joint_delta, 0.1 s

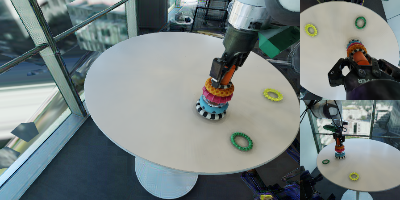R joints 9 7 4 -131 0 138 5, 513 120 137, 0 1 -100, -15 99 1, 60. Camera 277 501 449, 61 -33 -72, -47 -88 1

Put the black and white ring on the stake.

R501499500493495506501487
